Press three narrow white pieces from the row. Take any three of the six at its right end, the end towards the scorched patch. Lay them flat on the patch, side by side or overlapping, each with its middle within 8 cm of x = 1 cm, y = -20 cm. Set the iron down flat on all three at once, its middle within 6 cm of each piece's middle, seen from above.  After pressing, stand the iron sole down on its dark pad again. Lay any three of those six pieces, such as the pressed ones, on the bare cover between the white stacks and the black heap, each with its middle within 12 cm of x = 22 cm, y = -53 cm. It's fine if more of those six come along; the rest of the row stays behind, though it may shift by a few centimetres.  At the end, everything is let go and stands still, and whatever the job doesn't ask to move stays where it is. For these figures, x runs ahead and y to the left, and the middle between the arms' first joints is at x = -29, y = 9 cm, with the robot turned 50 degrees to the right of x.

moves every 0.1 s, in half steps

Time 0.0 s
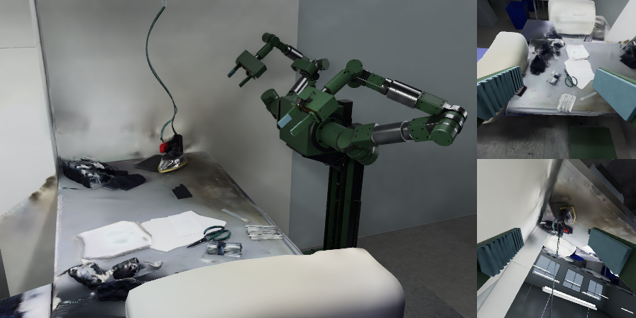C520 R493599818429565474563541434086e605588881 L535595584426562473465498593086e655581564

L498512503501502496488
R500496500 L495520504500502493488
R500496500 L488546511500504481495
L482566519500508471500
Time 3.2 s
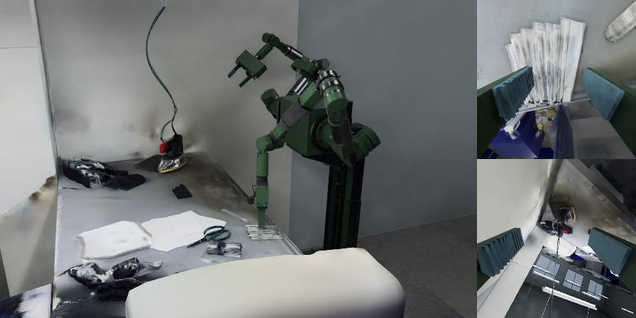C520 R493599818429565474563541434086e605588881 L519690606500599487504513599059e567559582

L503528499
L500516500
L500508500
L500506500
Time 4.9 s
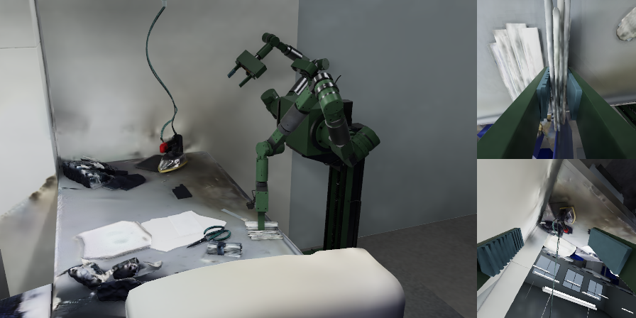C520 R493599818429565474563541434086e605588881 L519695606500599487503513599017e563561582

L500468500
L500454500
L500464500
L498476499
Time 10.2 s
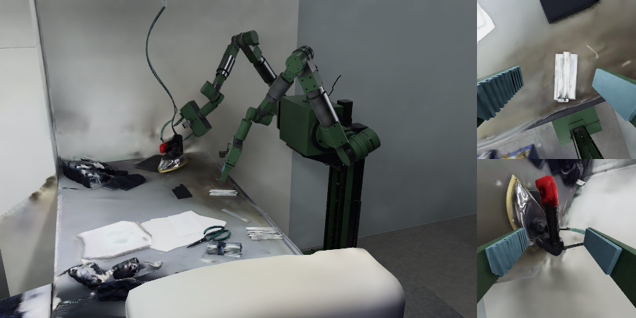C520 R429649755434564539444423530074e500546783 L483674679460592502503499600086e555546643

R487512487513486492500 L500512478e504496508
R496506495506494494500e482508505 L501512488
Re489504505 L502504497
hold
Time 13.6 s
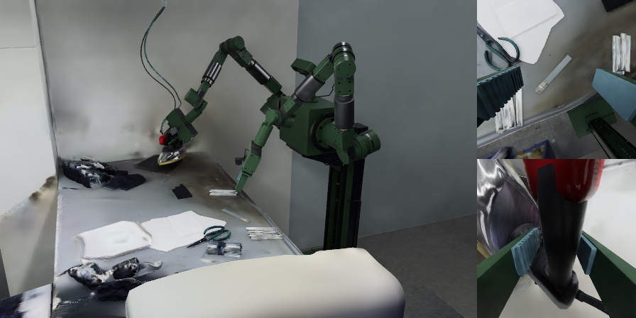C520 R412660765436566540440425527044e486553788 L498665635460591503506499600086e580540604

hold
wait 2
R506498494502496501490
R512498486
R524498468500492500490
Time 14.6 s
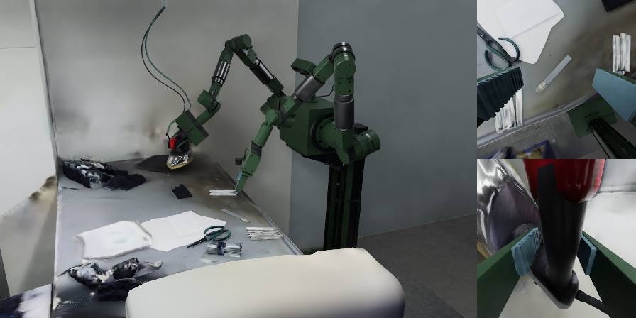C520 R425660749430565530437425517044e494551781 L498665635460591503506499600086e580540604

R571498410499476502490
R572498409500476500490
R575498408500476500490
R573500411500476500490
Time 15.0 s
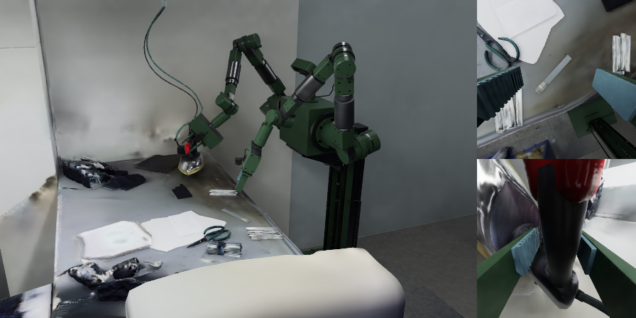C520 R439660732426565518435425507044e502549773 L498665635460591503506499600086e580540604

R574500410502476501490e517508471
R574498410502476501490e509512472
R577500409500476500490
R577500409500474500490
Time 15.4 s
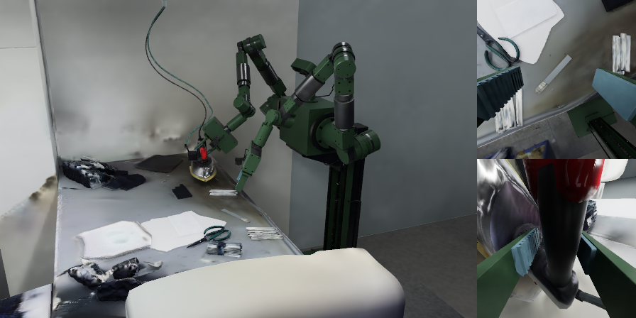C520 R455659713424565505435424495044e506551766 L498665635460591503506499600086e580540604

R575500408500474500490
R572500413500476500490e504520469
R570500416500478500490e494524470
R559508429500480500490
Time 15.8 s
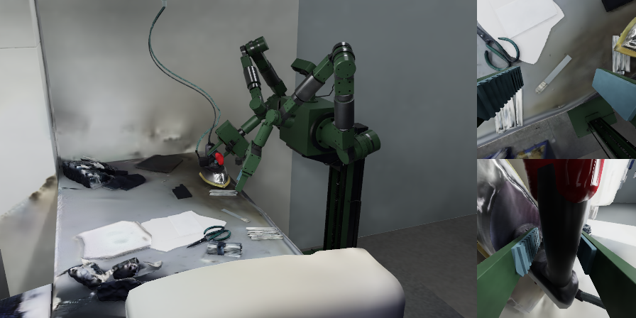C520 R472659692425565489437424483044e509555758 L498665635460591503506499600086e580540604

R546516444500482500490
R529530467500490500490e484530473
R514540483e468540472
R507534493
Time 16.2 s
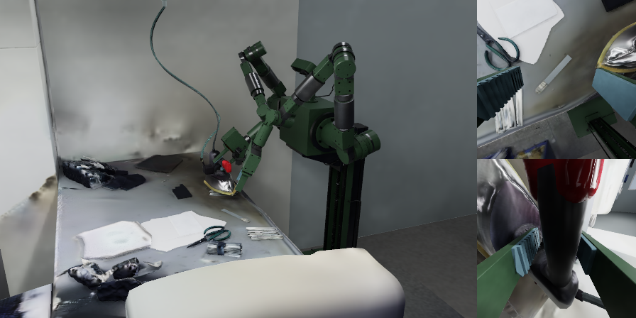C520 R477666686425565485438424479044e507561752 L498665635460591503506499600086e580540604

R503524499
R500516500e467526495
R500514500e457530496
R499514502
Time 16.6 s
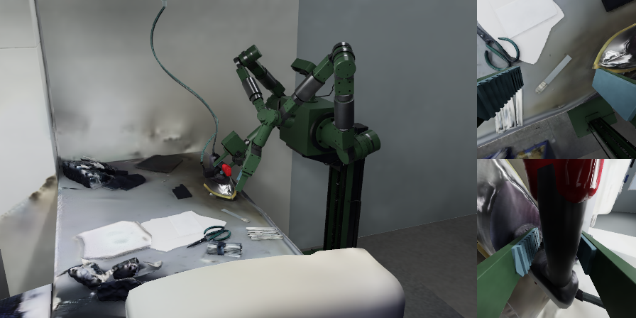C520 R477669686425565485439424479044e502566751 L498665635460591503506499600086e580540604

R500514500
R500512500e469526496
R500512500e461532498
R502510501
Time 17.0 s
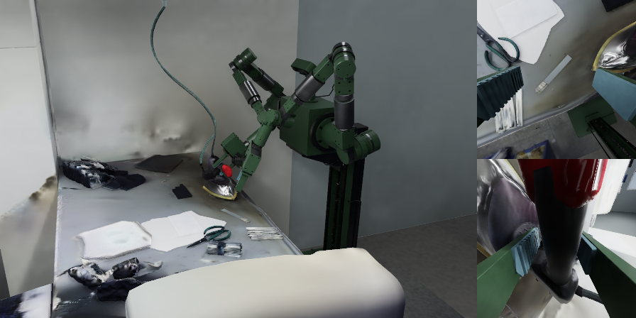C520 R476670686424564485439423479044e498570750 L498665635460591503506499600086e580540604

R503506499
R503504499
R503504499
R503504499
R503502499
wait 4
R502492501
R500482500
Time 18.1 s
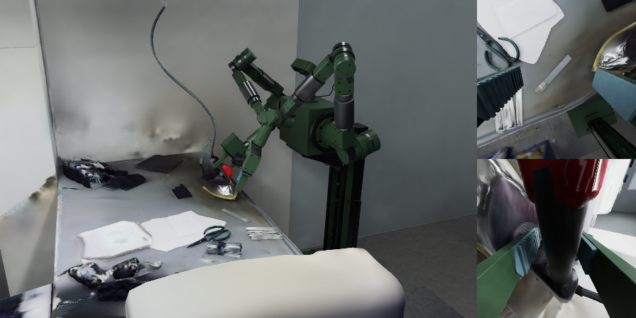C520 R476671686425564485439423479044e497570750 L498665635460591503506499600086e580540604

R499460502e481494521
R495440504e479486532
R486446510500502500490
R482462517501504503490
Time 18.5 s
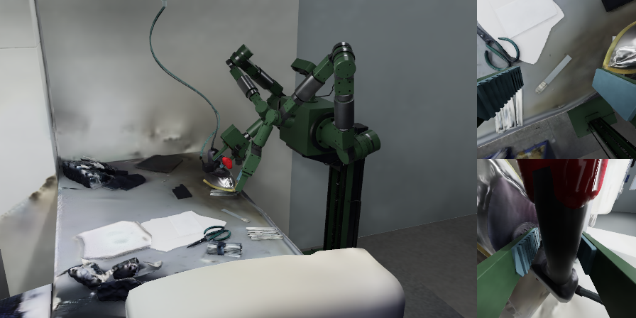C520 R476662687426565486438425479044e493567756 L498665635460591503506499600086e580540604

R467476536501512503490
R455484550499516502490e469498532
R439492567500520500490e460500543
R426496583500524500490
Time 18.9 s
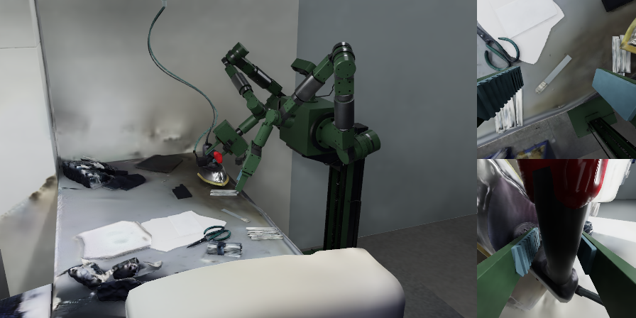C520 R466659699425565495436425487044e488566764 L498665635460591503506499600086e580540604

R422496590501526503490
R417494596501526503490
R417496596499526502490
R419496593500528500490
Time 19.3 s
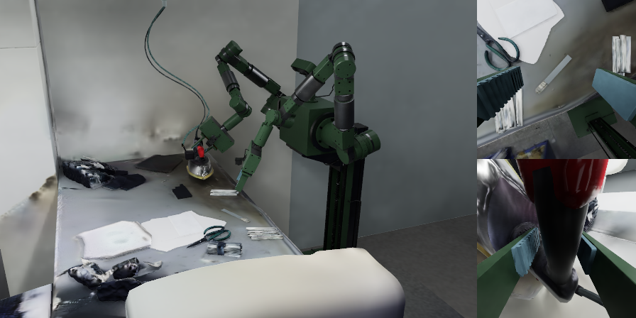C520 R451659717424565508435424498044e481565774 L498665635460591503506499600086e580540604

R417496596500528500490e481488557
R421496594499526502490e488484554
R420494596501526503490
R419494597501528503490
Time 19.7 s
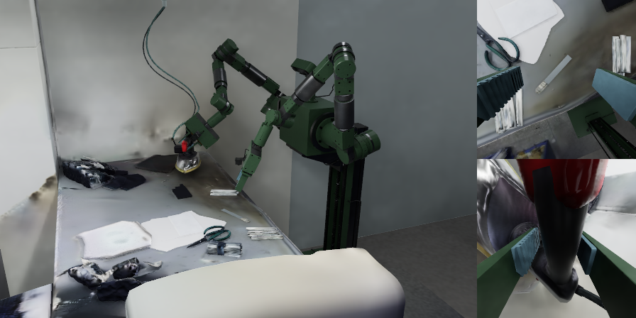C520 R435660737428565523435424511044e477563786 L498665635460591503506499600086e580540604

R419496597502528501490 L496500514
R421496594500526500490 L491502528
R425496592499526502490e489500546 L483508558
R428496587502524501490e493500536 L474510586
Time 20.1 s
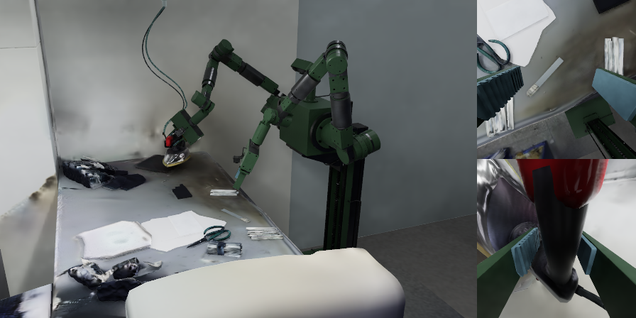C520 R417660759434565538439424524044e472565798 L496666644460591503506499600086e575539613

R443506568502520501490 L467514608
R455516554499518502490 L462516619
R474530533500510500490 L460516622
R487538516 L462514623
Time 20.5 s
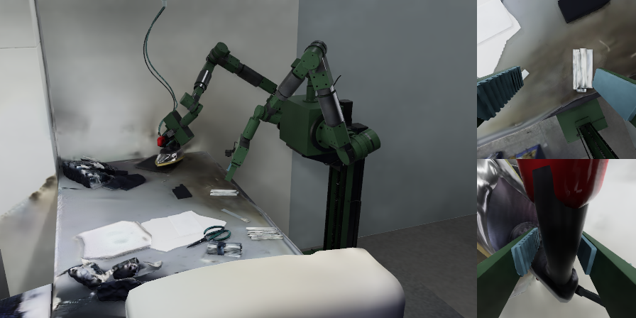C520 R409663769439565545442424530044e469568802 L488668667459591503506499600086e564541631

R496530507 L471522603
R498522503 L475530584
R497514501 L487534549
R497512501e502500489 L496534521
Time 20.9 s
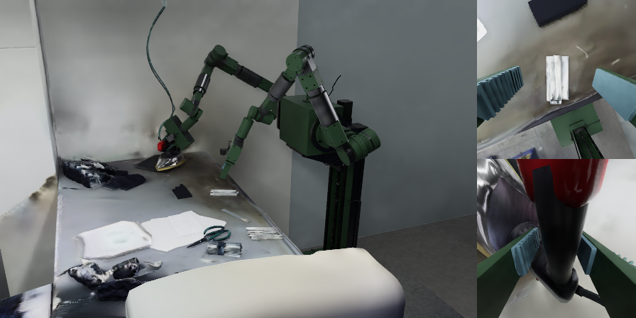C520 R408670769439565545441425530044e466571800 L483674685459591503506499600086e556546646

R497504501e506496492 L498520506
L499506502
hold
hold
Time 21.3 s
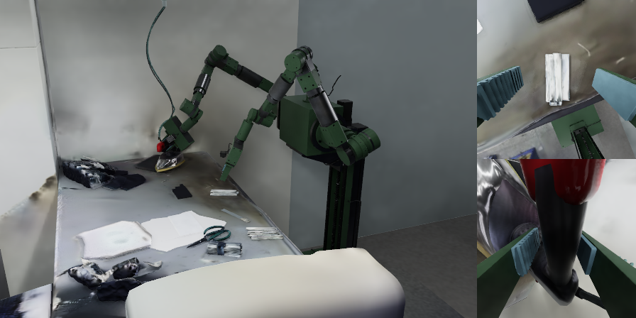C520 R408670768438565544442424529044e467571799 L483676685460591503506500600086e555547648

hold
hold
R500500500499500502515
R500500500500500500515
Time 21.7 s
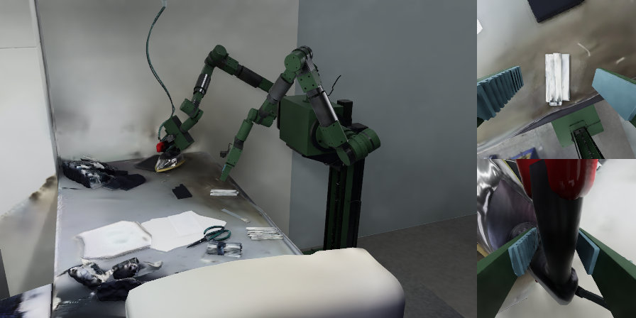C520 R408670769438564544443424530047e467570799 L483676685460591503506500600086e555547648

R500498500500498500511
hold
hold
hold
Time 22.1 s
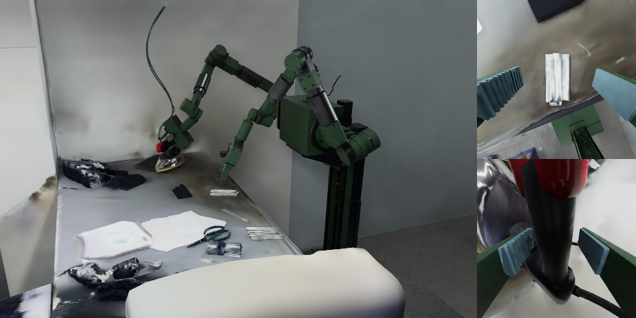C520 R408669769437564545443423530059e467570799 L483676685460591503506500600086e555547648

R503500499500500500513
R503496499500500500513
R510490492
R519482486
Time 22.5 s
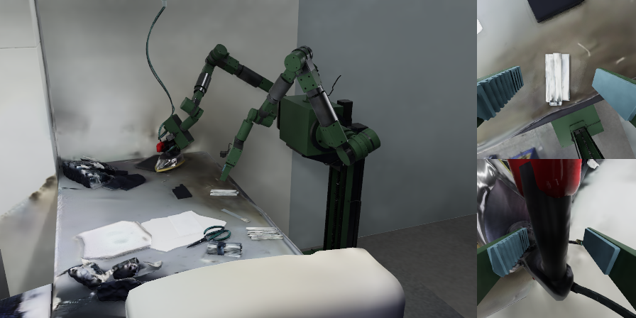C520 R409667768437564545443423530072e468569799 L483676685460591503506500600086e555547648

R535460468
R551442452
R548440438
R540442433
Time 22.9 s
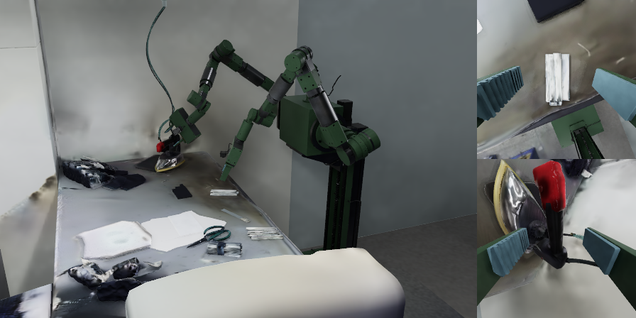C520 R418656758438564545443423530072e474564794 L483676685460591503506500600086e555547648

R528458451
R518474469e523484472
R509488487e515490484
R502496497
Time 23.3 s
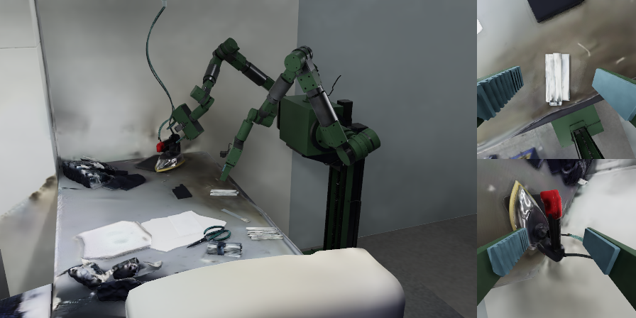C520 R421651752437564544443423530072e478561789 L483676685460591503506500600086e555547649

hold
hold
L499514502500500500483
L497528501500500500483
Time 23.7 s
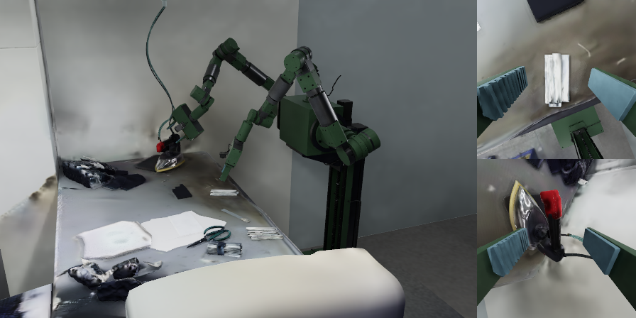C520 R421651752437564544443423530072e478561789 L482677686459591503506499600076e554547650

L493556500500500500494
L490578501
L494568501
L499554502
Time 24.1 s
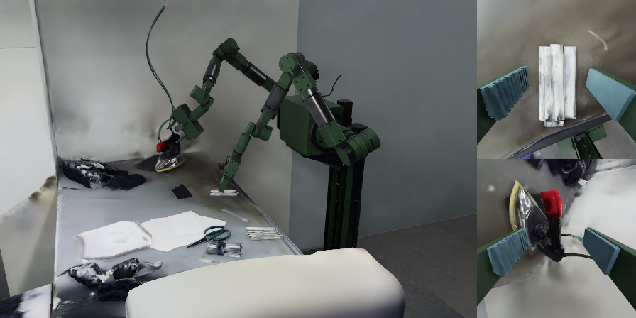C520 R421651752437564544443423530072e478561789 L480691686459591503506499600071e551553665

L502534501
L501518498e495512516
L500510500e493506503
L500506500
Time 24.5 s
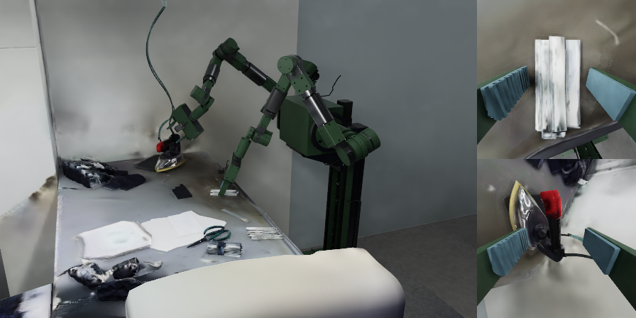C520 R421651752437564544443423530072e478561789 L480695686459591503506499600071e550556670

L500502500497500501460
L500500500498500499460
L500500500500500500460
L500502500502500501460e503500507
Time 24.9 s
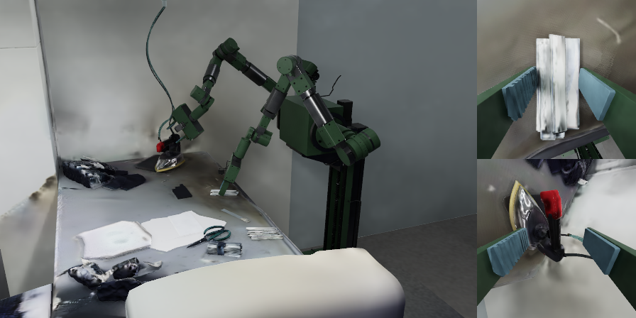C520 R421651752437564544443423530072e478561789 L480695686459591503506500600050e549556670

L500500500500500500460
L500498500498500499460
L502498501e503498502
L500494500e504496501
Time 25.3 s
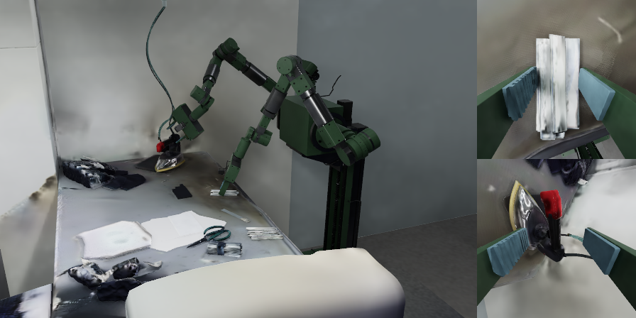C520 R421651752437564544443423530072e478561789 L481695686460592502506500600050e549556669

L498494499
hold
L500492500
L500486500
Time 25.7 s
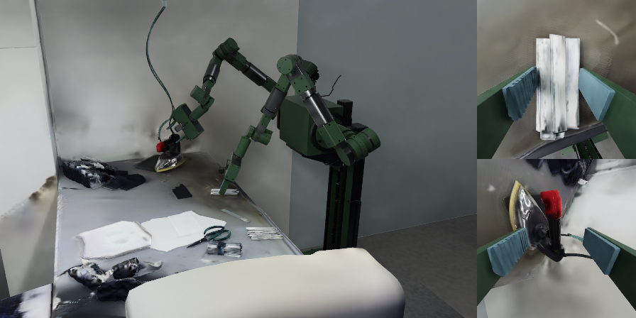C520 R421651752437564544443423530072e478561789 L481694686460592502505500600050e549556668

L500474500
L500464500e486484412
L498468499e483490417
L496480499
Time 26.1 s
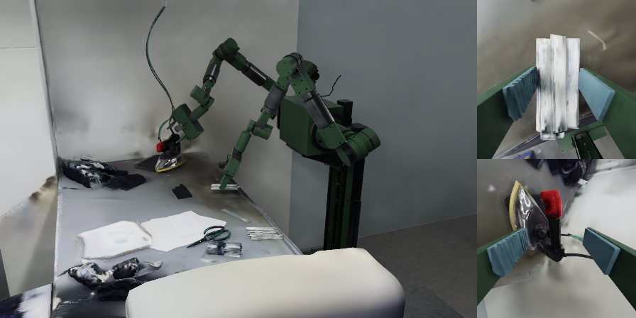C520 R421651752437564544443423530072e478561789 L481688686460592502505500600050e548553654

L496490499
L498496499
hold
hold
hold
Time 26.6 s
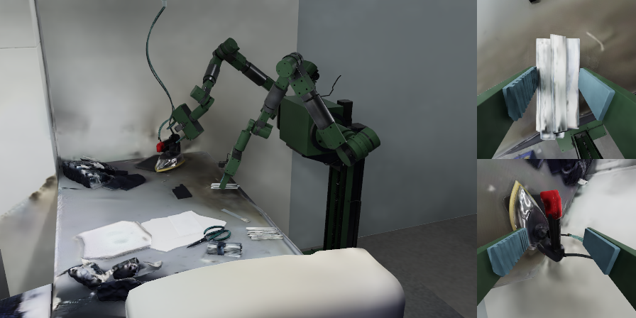C520 R421651752437564544443423530072e478561789 L481687686460592502506500600050e547553653

L496498499
hold
hold
hold
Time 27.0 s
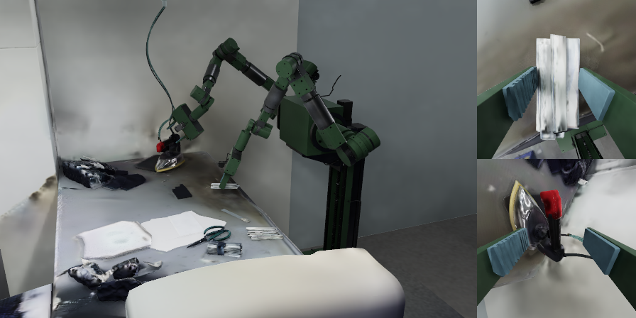C520 R421651752437564544443423530072e478561789 L481687686460592502506500600050e547553653

hold
L487500494
L476500489
L447500479
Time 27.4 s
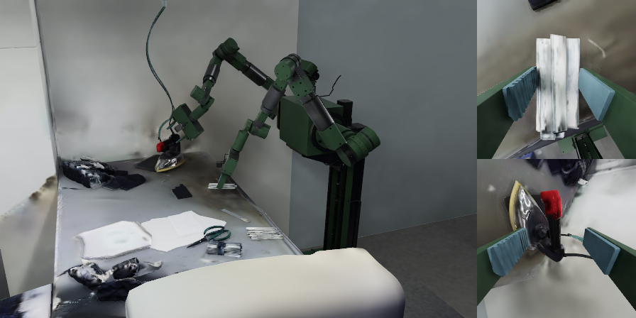C520 R421651752437564544443423530072e478561789 L478687685460592502506500600050e546554650

L420498469500502500490
L398500459e436560400
L388502455e437572403
L382500453503500499490
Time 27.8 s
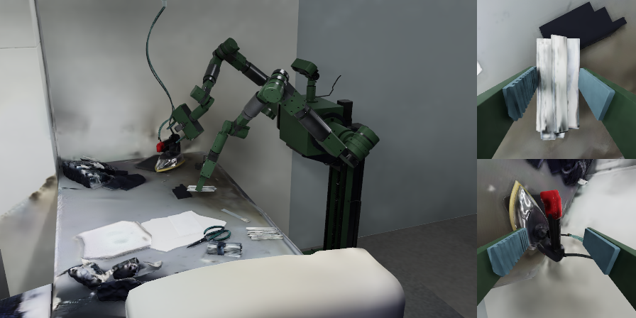C520 R421651752437564544443423530072e478561789 L457686676459591502507501600050e533565632

L383502452
L383502452503500499490
L387504454
L383504452
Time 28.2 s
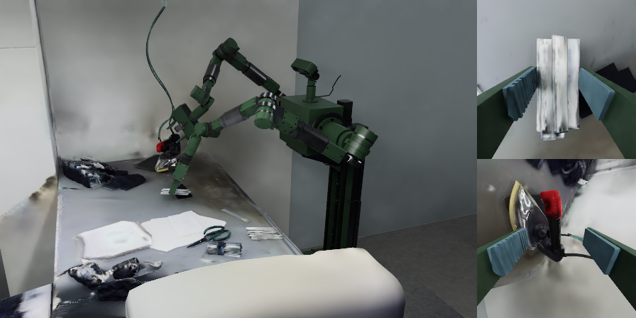C520 R421651752437564544443423530072e478561789 L428685665459591503509500600050e522586622

L385504453501500498490
L395510459
L404518463501500498490
L434536476
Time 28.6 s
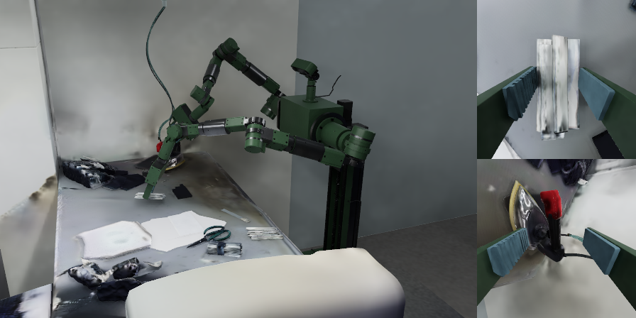C520 R421651752437564544443423530072e478561789 L405686656459591504509500600050e514607627

L466552490
L486542496
L501534503
L500516500500500500514
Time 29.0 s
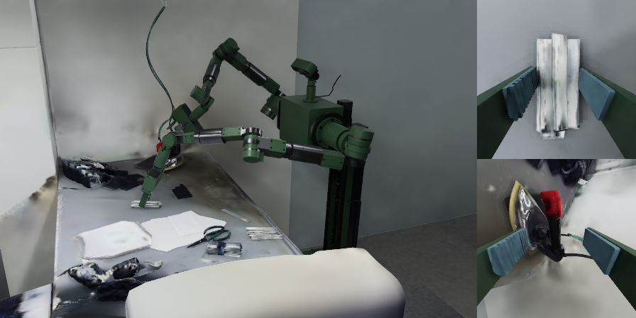C520 R421651752437564544443423530072e478561789 L403694655460591504510500600050e512616632

L498502499500500500506
hold
L500500500500500500495
hold
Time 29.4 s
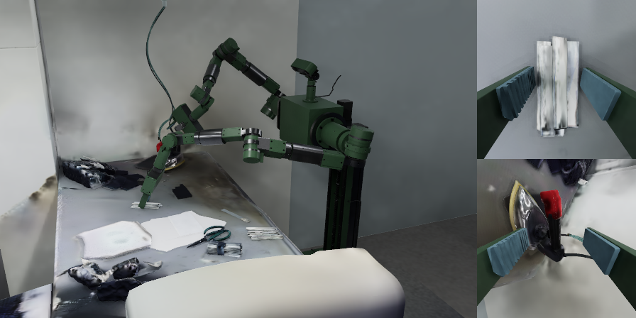C520 R421651752437564544443423530072e478561789 L402694655459591504509500600056e512617632

hold
hold
L500498500500500500511
L500496500500500500511
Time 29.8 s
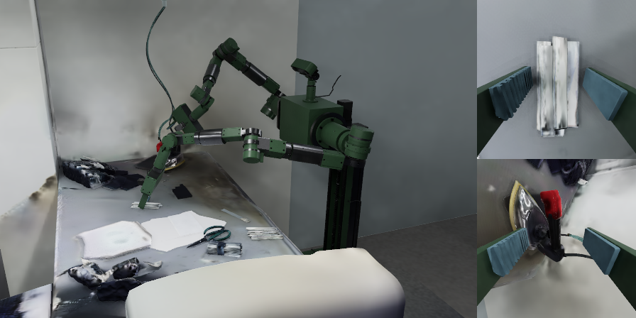C520 R421651752437564544443423530072e478561789 L402694655460591504509500600065e512616631

L502476501
L503460499
L526430498499500502520
L549410494500500500520
